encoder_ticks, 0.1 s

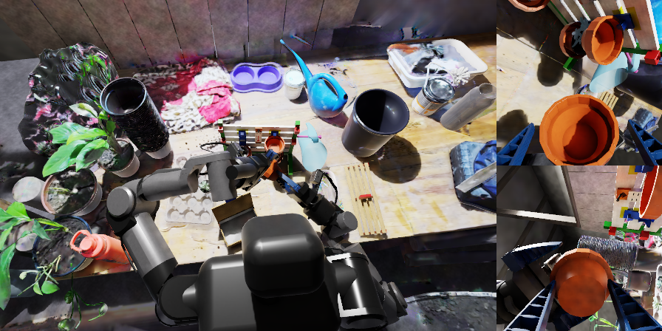R joints 13 -34 9 -127 -146 26 -120, 357 -85 246, 66 69 31, 29 14 -95, 58. L joints -89 51 -47 -119 80 76 -38, 372 -55 265, 36 -48 -80, 51 -62 60, 97. Camera 19 30 1137, 39 -2 -92, -9 -100 -2
2197,1657,2147,608,387,2347,681,58,1039,2627,1509,693,2961,2908,1612,97

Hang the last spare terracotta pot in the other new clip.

2197,1657,2147,608,387,2347,681,17,1046,2619,1498,697,2945,2901,1613,57
